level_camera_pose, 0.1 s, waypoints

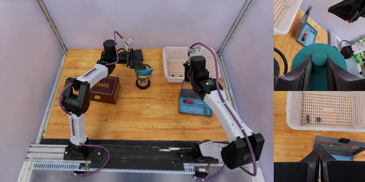R 258 718 530, 7 51 86, 99 -12 -1, 0. L 26 722 580, 100 5 1, 4 -71 -70, 24. Camera 976, -1 86 50, 100 2 0
R565679382507551586599488499000 L506680395600505501504429430024

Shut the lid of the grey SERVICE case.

R571684389507565575600493497000 L506682400600507503506441419000
